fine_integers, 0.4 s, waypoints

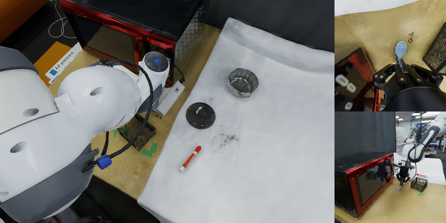R 640 43 15, 3 25 -97, -99 -10 -6, 13. Camera 347 -321 830, 34 29 -89, 65 -76 0
64015,4262,1457,-21809,19560,2109,1290

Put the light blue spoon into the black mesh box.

63170,4006,5820,-21034,20078,2201,9
